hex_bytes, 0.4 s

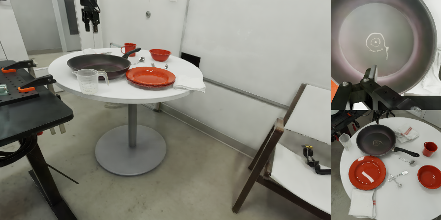R -363 153 924, 1 100 -8, -70 6 71, 89. Camera 340, 6 53 85, 99 -11 0

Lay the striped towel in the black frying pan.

70A9EF8C67DB7F080F000
